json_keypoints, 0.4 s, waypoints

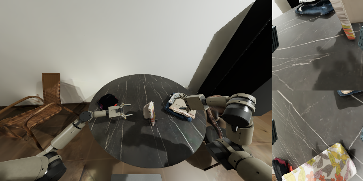R 567 -321 212, 62 29 -73, -62 -37 -69, 75. L 579 41 122, 33 -92 -22, -88 -21 -43, 74. Base. Camera 167 -1 650, 79 0 -62, 0 -100 0
{"right": {"points": [492.0, -355.4, 299.2, 596.5, -302.8, 244.7, 537.2, -338.3, 179.6]}, "left": {"points": [539.6, 151.1, 147.6, 537.5, 30.8, 101.3, 620.1, 50.5, 141.9]}, "base": [0.0, 0.0, 0.000]}

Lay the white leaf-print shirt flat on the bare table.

{"right": {"points": [492.0, -355.3, 299.2, 596.7, -302.7, 244.9, 537.0, -338.3, 179.3]}, "left": {"points": [527.0, 102.9, 125.3, 510.1, -23.6, 105.8, 602.4, 0.2, 104.6]}}
